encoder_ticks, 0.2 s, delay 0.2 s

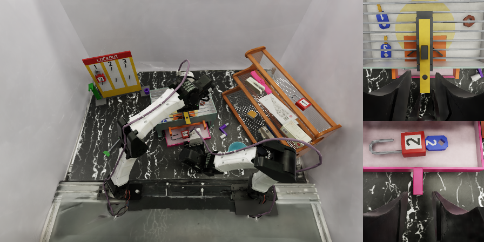R joints 72 89 37 1 49 42, 203 -32 48, 84 17 -51, 21 -98 2, 37. L joints -52 121 134 -85 -36 -58, 324 2 229, 61 16 -78, 22 -98 -2, 36. Camera -192 2 962, 51 2 -86, 1 -100 -2
2872,3064,2465,2064,2604,2529,37,1451,3428,3572,1085,1644,1384,36

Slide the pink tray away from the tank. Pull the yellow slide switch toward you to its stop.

2848,3101,2474,2116,2586,2504,36,1466,3406,3491,1168,1652,1408,36
